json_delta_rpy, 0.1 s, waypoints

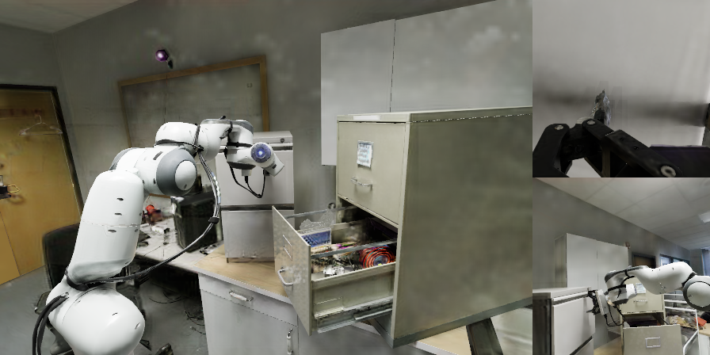R 849 111 573, 84 48 -25, 22 13 97, 88. Camera -173 -562 784, 81 54 -23, 55 -84 -5

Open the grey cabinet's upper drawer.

{"arm": {"position": {"x": -36.7, "y": -19.0, "z": -41.1}, "rotation": {"roll": -0.7, "pitch": 1.2, "yaw": -0.1}}}
